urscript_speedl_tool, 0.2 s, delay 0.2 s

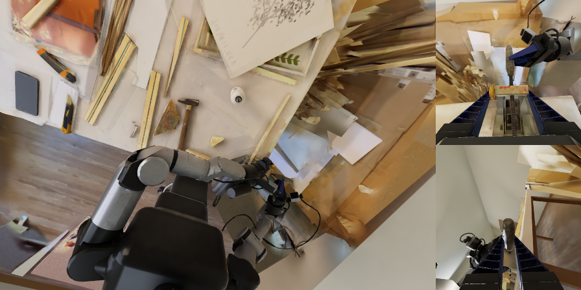R 305 738 -504, 7 -26 96, 11 96 25, 22. L 229 735 -461, 70 63 -33, -43 0 -90, 78. Camera 769, 1 91 -41, 100 -1 0

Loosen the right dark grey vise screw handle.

speedl(in_tool([0.002, -0.006, 0.000, -0.11, -0.12, 0.02]), a=5) # right
rq_move(164) # right
speedl(in_tool([0.000, 0.000, 0.000, 0.00, 0.00, 0.00]), a=5) # left
rq_move(131) # left
